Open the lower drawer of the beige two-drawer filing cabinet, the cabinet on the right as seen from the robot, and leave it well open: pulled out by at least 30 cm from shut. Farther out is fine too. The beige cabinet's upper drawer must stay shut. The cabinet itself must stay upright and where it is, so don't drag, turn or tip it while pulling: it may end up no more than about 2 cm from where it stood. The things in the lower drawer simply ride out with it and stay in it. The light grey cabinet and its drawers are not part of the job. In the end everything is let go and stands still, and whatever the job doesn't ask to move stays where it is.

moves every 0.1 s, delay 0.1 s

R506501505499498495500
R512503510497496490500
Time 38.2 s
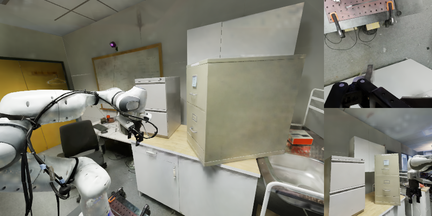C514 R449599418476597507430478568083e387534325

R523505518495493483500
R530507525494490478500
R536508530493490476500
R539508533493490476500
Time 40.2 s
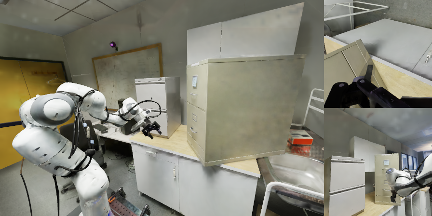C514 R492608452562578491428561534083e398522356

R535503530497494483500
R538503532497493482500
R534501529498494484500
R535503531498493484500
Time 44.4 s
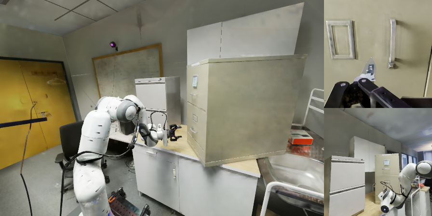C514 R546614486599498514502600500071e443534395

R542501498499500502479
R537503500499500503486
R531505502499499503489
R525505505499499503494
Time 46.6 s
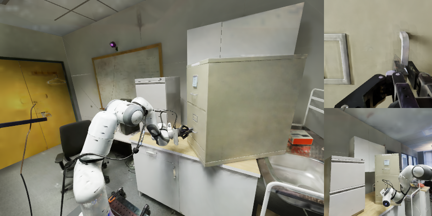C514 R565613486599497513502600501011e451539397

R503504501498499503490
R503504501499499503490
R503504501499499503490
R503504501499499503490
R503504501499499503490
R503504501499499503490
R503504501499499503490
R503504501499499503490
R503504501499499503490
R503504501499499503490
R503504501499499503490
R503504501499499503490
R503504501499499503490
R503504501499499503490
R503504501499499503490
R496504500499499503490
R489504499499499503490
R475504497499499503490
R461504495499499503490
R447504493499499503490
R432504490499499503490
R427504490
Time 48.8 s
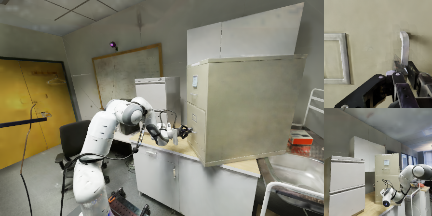C514 R562613486599498513502600501011e449538396

R421504489
R418503488
R416503488
R431503490
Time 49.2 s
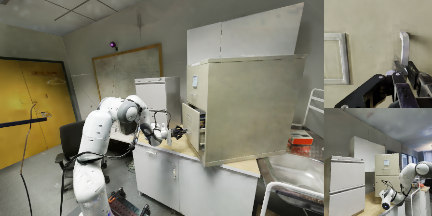C514 R548613484599499513501600500011e443534395

R431503490
R431503490
R427503489
R422503489
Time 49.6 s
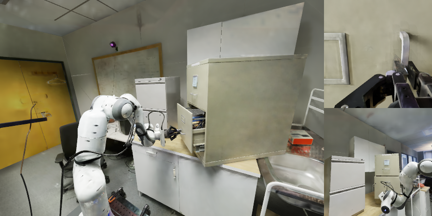C514 R537613482599500513500600500011e437530393

R419503488
R417503488
R417503488
R418503488
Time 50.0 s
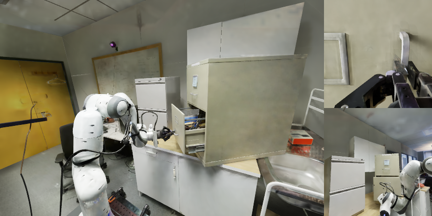C514 R522613480599500512500600499011e430528391

R420503488
R421503488500497500490
R422503488500497500490
R423503488500497500490
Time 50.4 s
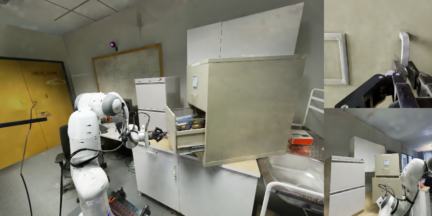C514 R506613478599500512500600499011e423525389

R424503488500497500490
R427503489500497500490
R433503490501497500490
R448503492501497500490
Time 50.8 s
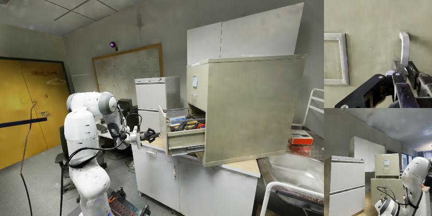C514 R491613476599500511500600499011e418524387

R455503493501497500490
R460503493501497500490
R463503494501497500490
R464503494501497500490
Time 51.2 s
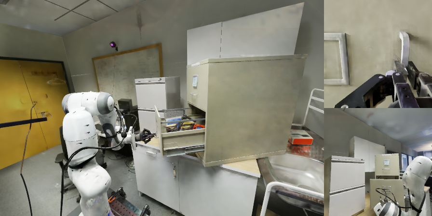C514 R484613475599500512500600499011e415524386

R471503495501497500490
R477503496501497500490
R483503497501497500490
R486503497
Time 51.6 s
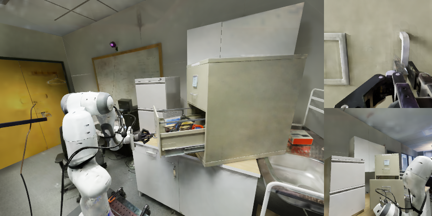C514 R483613475599500512500600499011e415524386

R489503497
R490503498
R490503498
R490503498
R490503498
R490503498
R490503498
R490503498
R490503498
R490503498
R490503498
R490503498
R490503498
R490503498
R490503498
R489503497500497500540
R488503497500497500540
R481503496500497500540
R481499492501499499540
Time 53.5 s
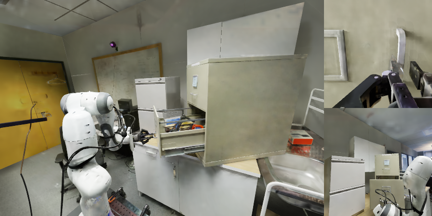C514 R479615476599501515499600499028e414524386

R479496489501501499540
R479494486501503499540
R480491484501504499538
R486489483501505498529
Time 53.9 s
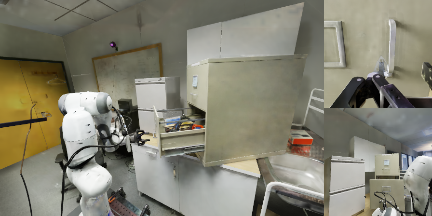C514 R471616477598502519498600499062e412524386

R490489483501505497521
R493489482501505497513
R494490483501505497500
R495490483501505498500
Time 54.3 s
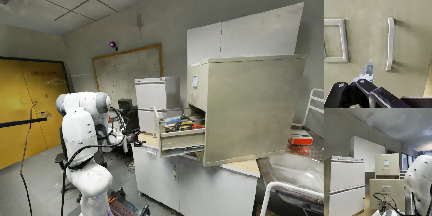C514 R467616476598502519498600499083e411524386

R495490484501505498500
R495489484501505497500
R495489484501505497500
R498489484501505497500
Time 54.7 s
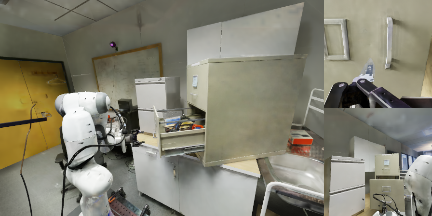C514 R464616476598502519498600499083e410524386

R501490485500505498500
R504490485500505498500
R505490485500505498500
R505490485500505498500
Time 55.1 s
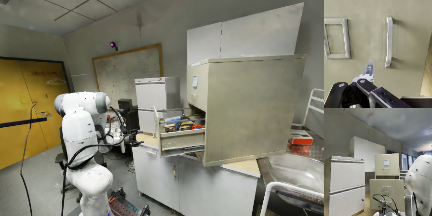C514 R463616475598502519498600499083e410524386

R505490485500505498500
R504490488500504498500
R503493492500503498500
R501495496
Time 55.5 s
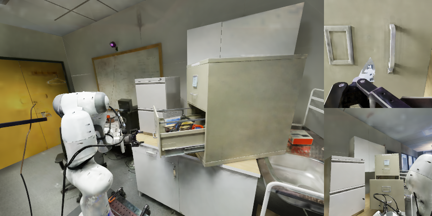C514 R464614472599501515499600500083e409523385

hold
hold
hold
hold
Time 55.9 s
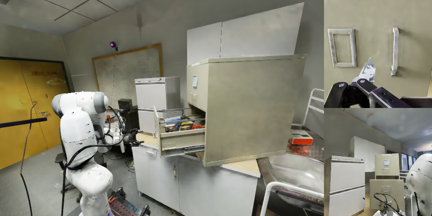C514 R464613471599500514500600500083e409523384

hold
hold
hold
hold
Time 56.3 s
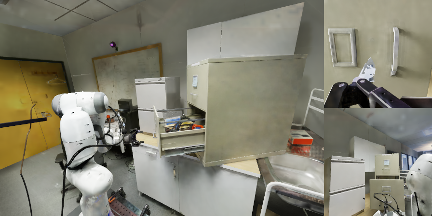C514 R464613471599500514500600500083e409523384

hold
hold
hold
hold
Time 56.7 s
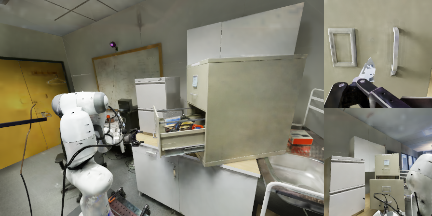C514 R464613471599500514500600500083e409523384

hold
hold
hold
hold
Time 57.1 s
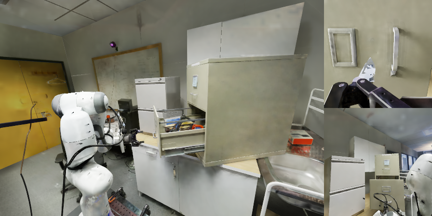C514 R464613471599500514500600500083e409523384

done
